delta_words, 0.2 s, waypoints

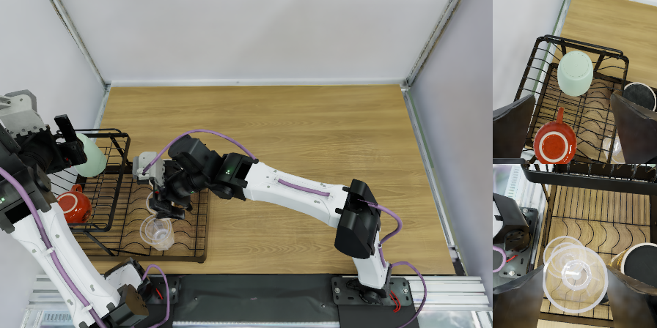R -223 733 331, -86 50 -8, -11 -2 99, 63. L -412 591 394, -22 47 85, 97 -1 26, 87. Camera 969, -2 86 51, 100 2 0

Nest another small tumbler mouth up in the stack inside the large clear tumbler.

R left 44 down 24 near 25 tipnear 1 ccw 4 tipright 4 close 41 L right 0 tipaway 0 open 1
